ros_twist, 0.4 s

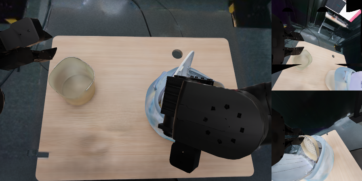R 331 -242 326, 29 -65 -70, 41 75 -53, 7. L 503 217 289, 59 -24 -77, -80 -32 -51, 28. Camera 162 4 838, 34 -6 -94, -2 -100 5

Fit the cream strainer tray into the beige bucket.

right_twist: {linear: {x: 0.009, y: -0.040, z: 0.091}, angular: {x: 0.18, y: 0.02, z: 0.03}}
right_gripper: {position: 0.000}
left_twist: {linear: {x: -0.006, y: -0.046, z: 0.030}, angular: {x: 0.22, y: -0.02, z: -0.26}}
left_gripper: {position: 0.028}
